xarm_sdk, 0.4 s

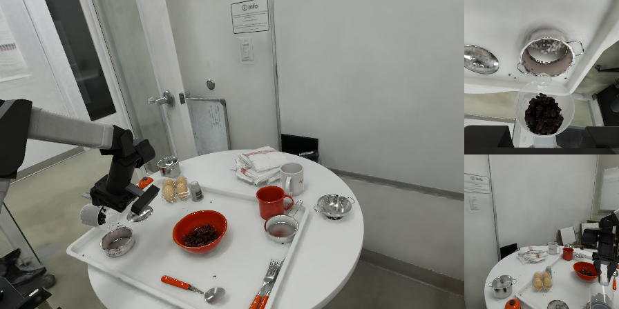R 366 202 185, -14 55 -82, -97 -26 -1, 22. Camera 72 -517 592, 72 54 -44, 54 -83 -14
arm.set_servo_cartesian([365.7, 201.6, 185.4, -179.5, 34.5, -74.7])
arm.set_gripper_position(251)

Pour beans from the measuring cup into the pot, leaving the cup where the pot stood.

arm.set_servo_cartesian([367.8, 188.4, 171.9, -179.9, 49.3, -73.8])
arm.set_gripper_position(0)
